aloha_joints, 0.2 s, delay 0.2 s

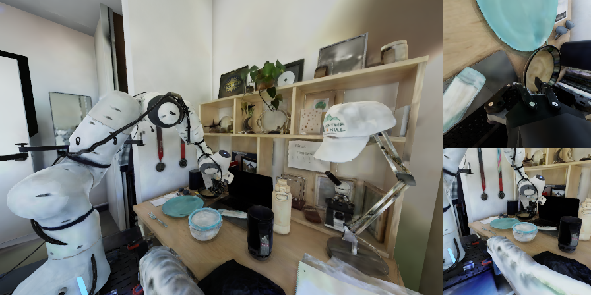R joints -17 33 27 -115 31 155 -6, 637 158 87, 16 47 -87, 26 83 50, 42. Camera 89 -570 505, 64 76 -12, 77 -64 0
[-0.293, 0.575, 0.465, -2.009, 0.534, 2.698, -0.101, 0.47]

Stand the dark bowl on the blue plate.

[-0.252, 0.670, 0.446, -1.950, 0.518, 2.739, -0.091, 0.47]
